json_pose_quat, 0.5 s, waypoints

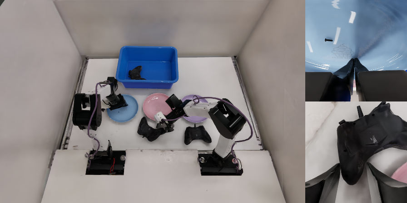R 155 17 39, -47 74 -48, 84 54 -1, 46. L 322 238 19, 5 -14 -99, 94 35 -1, 3. Camera -175 39 967, 49 2 -87, 3 -100 -1
{"right": {"position": [0.155, 0.017, 0.039], "rotation": [0.447, -0.416, -0.754, -0.241], "gripper": 0.046}, "left": {"position": [0.322, 0.238, 0.019], "rotation": [0.058, 0.568, 0.820, -0.044], "gripper": 0.003}}

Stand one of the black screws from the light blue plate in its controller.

{"right": {"position": [0.156, 0.016, 0.039], "rotation": [0.448, -0.418, -0.754, -0.237], "gripper": 0.042}, "left": {"position": [0.297, 0.238, 0.054], "rotation": [-0.014, 0.684, 0.729, -0.027], "gripper": 0.000}}
